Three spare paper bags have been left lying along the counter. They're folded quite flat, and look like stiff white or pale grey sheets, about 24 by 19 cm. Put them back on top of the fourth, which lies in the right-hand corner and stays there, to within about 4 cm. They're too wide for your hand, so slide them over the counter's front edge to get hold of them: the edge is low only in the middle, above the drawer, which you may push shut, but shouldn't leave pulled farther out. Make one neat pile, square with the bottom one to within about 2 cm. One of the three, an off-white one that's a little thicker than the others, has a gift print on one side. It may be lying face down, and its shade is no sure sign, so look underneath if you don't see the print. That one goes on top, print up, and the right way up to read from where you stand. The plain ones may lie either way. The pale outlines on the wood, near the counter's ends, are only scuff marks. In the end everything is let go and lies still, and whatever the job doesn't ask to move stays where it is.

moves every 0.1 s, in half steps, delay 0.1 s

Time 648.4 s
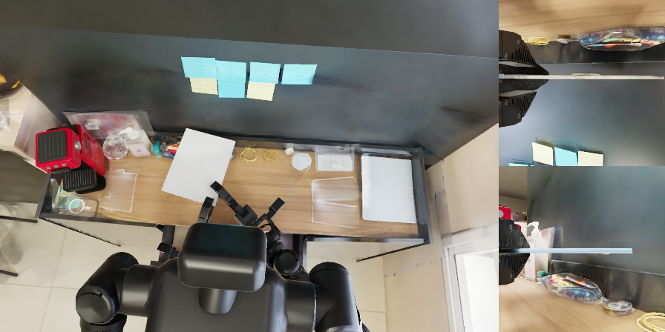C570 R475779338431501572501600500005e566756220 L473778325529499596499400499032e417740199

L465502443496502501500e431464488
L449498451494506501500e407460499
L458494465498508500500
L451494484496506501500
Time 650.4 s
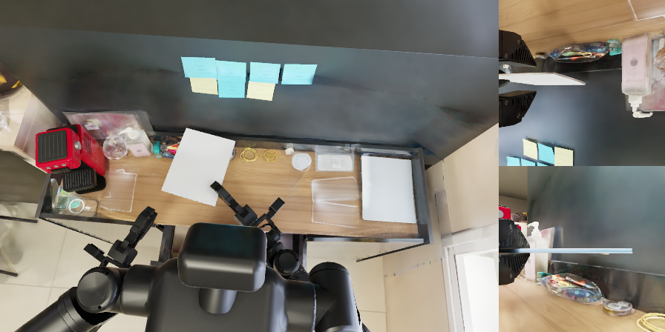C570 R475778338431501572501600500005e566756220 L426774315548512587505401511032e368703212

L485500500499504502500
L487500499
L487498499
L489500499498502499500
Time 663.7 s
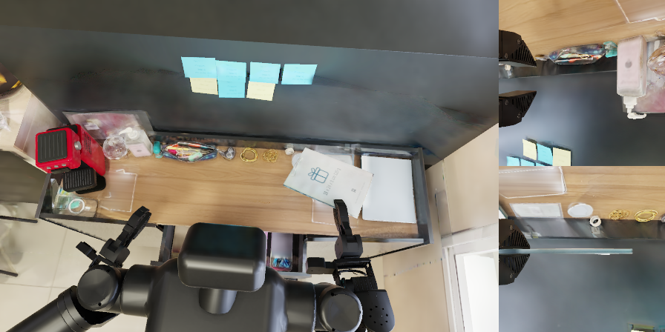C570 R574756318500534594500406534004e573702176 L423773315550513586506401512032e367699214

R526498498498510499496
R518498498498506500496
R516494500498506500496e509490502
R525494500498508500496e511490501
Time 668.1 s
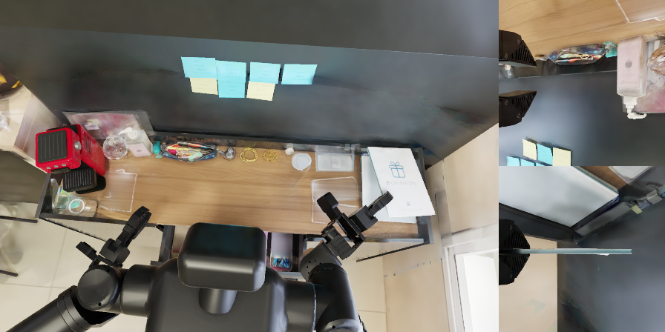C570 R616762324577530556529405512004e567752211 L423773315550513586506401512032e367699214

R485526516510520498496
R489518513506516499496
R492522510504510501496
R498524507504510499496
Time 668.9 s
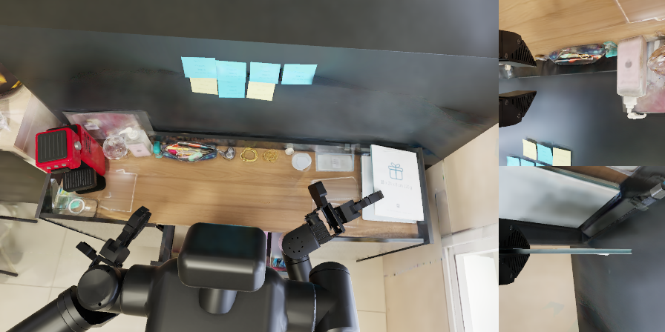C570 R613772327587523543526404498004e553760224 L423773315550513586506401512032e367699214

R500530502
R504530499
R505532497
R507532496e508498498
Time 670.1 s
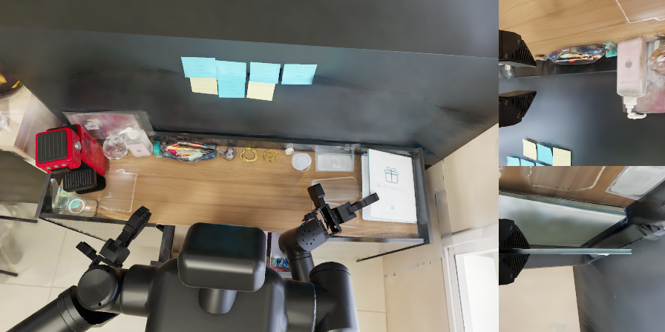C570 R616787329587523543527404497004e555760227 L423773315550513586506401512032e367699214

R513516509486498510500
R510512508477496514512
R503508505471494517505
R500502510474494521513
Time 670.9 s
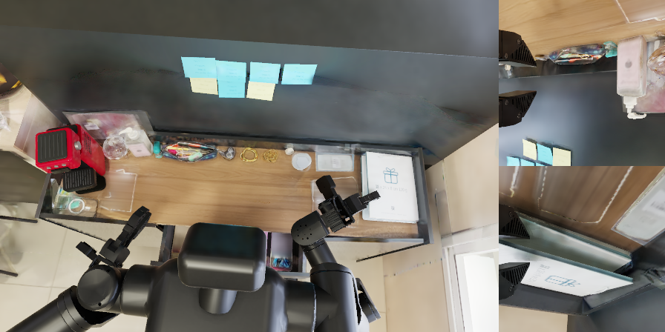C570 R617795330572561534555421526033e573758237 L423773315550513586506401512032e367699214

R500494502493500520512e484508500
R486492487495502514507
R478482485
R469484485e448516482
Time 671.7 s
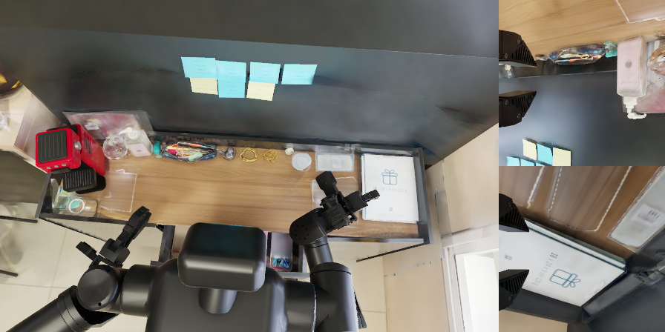C570 R609786327564570530563429531048e564760235 L423773315550513586506401512032e367699214

R476436485e452510500
R488464493e463506499
R497490495
hold
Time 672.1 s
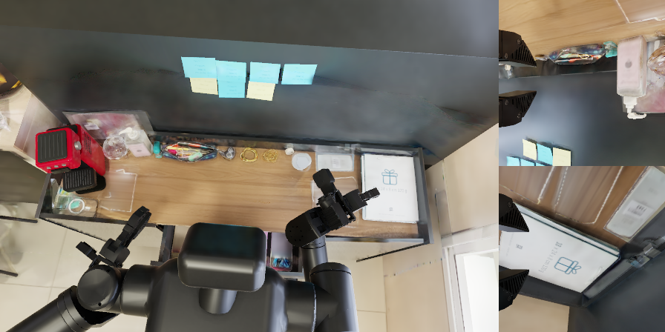C570 R605775325564570531563429530048e557762234 L423773315550513586506401512032e367699214

hold
hold
hold
hold
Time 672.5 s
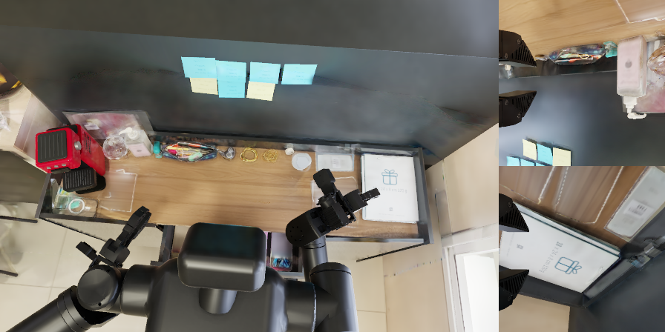C570 R605775325564570531563429530048e557762234 L423773315550513586506401512032e367699214

hold
hold
hold
hold
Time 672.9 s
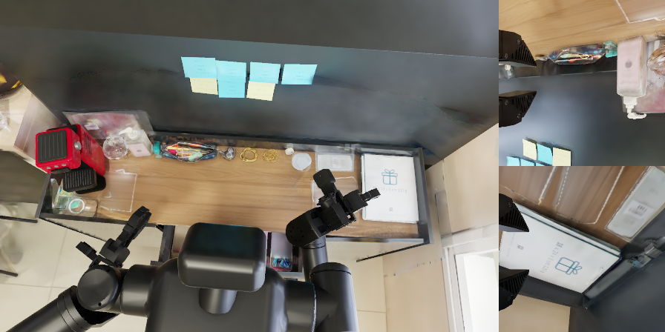C570 R605775325564570530564429530048e557762234 L423773315550513586506401512032e367699214

hold
hold
hold
hold
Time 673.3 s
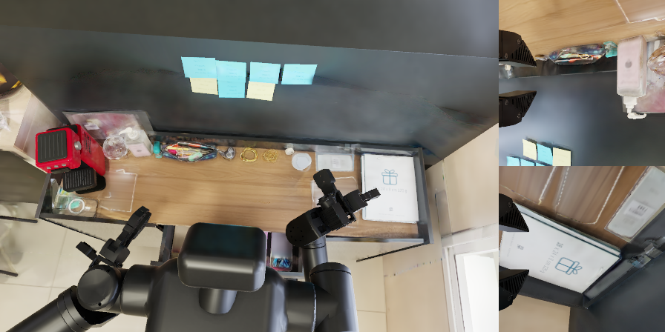C570 R605775325564570530564429530048e557762234 L423773315550513586506401512032e367699214

done
